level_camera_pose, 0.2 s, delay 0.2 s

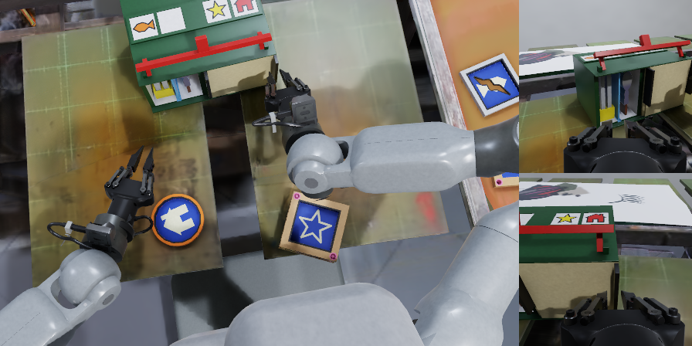R 34 1047 471, -21 58 79, 97 0 26, 23. L -222 1024 297, 19 37 91, 98 0 -20, 19. Camera 1153, 0 97 24, 100 0 0
R508762368479558579597500526023 L445756324519537591598500480019

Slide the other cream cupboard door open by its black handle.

R496762365479558579597500526022
